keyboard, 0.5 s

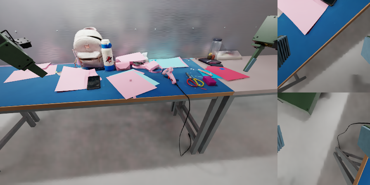R 387 163 340, -31 94 -15, -42 0 91, 86. L -370 161 402, -1 82 58, 77 38 -52, 86. Base. Head 0 34. Camera 394, 0 57 82, 100 0 0

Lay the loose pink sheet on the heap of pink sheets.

B 24 8 0.0
